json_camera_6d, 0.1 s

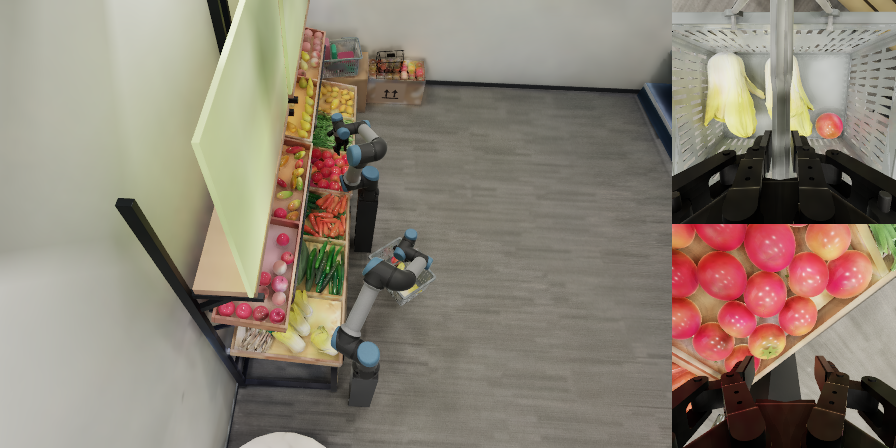R 42 -508 3025, 13 66 74, 70 -59 40, 54. L 438 223 2764, -1 57 82, -57 -68 46, 17. Camera 2679, 1 -56 -83
{"right": {"position": [0.042, -0.508, 3.025], "rotation": [-0.698, -0.472, 0.539, 0.705, -0.586, 0.400], "gripper": 0.054}, "left": {"position": [0.438, 0.223, 2.764], "rotation": [-0.824, 0.462, -0.329, -0.567, -0.684, 0.460], "gripper": 0.017}}

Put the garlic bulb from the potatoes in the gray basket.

{"right": {"position": [0.027, -0.573, 3.038], "rotation": [-0.634, -0.526, 0.567, 0.765, -0.533, 0.361], "gripper": 0.054}, "left": {"position": [0.438, 0.223, 2.765], "rotation": [-0.824, 0.462, -0.329, -0.566, -0.684, 0.460], "gripper": 0.000}}
